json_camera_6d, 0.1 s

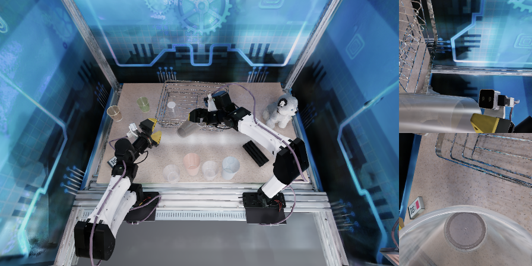R -13 -62 882, -74 6 67, 67 11 74, 81. L -191 -25 844, 55 -71 44, 0 -53 -85, 93. Camera 957, 0 -50 -87
{"right": {"position": [-0.013, -0.062, 0.882], "rotation": [0.031, -0.993, 0.117, 0.667, 0.108, 0.737], "gripper": 0.081}, "left": {"position": [-0.191, -0.025, 0.844], "rotation": [-0.833, -0.468, 0.293, -0.005, -0.525, -0.851], "gripper": 0.093}}

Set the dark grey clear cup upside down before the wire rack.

{"right": {"position": [0.003, -0.104, 0.830], "rotation": [0.228, -0.957, 0.178, 0.376, 0.255, 0.891], "gripper": 0.071}, "left": {"position": [-0.177, -0.034, 0.832], "rotation": [-0.807, -0.505, 0.307, -0.006, -0.513, -0.859], "gripper": 0.093}}
